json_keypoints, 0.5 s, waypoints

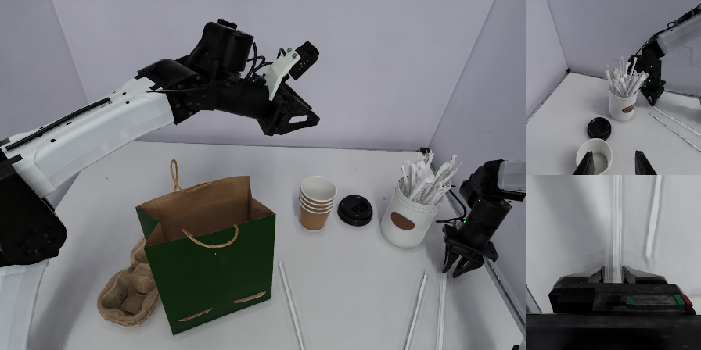R 285 -428 26, -23 19 -95, 41 91 8, 19. L 367 -68 372, 26 -90 -36, -96 -28 0, 31. Camera -149 14 676, 75 -1 -66, 2 -100 3
{"right": {"points": [313.1, -449.8, 140.8, 277.1, -445.5, 24.7, 293.2, -409.6, 27.7]}, "left": {"points": [336.3, 39.6, 415.5, 342.3, -75.0, 372.1, 391.7, -60.8, 371.9]}}

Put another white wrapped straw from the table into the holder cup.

{"right": {"points": [316.8, -448.6, 123.4, 283.4, -445.0, 6.5, 300.0, -408.8, 9.7]}, "left": {"points": [336.4, 39.6, 415.7, 342.1, -75.0, 372.2, 391.9, -60.7, 372.0]}}
